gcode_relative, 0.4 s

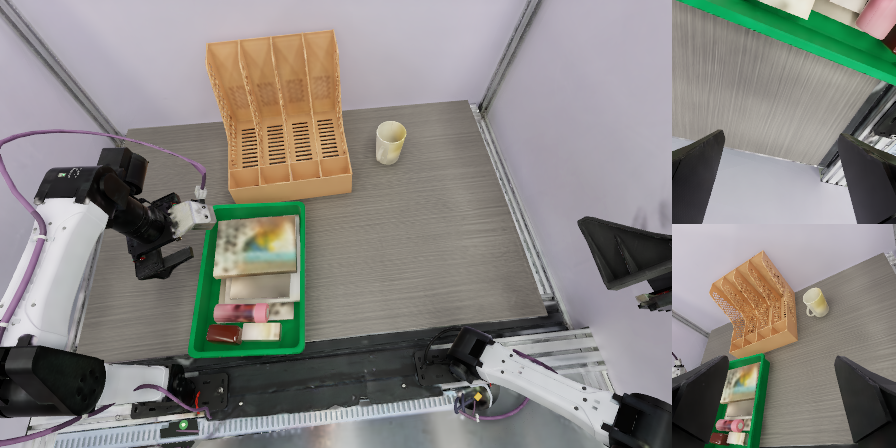R 87 -359 479, 100 6 -5, 2 -85 -52, 89. L 254 292 190, 6 -16 -99, -96 -28 -1, 89. Camera -49 -38 826, 46 -3 -89, -10 -99 -2

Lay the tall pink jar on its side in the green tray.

T2 G91 G1 X-0.1 Y0.2 Z0.8
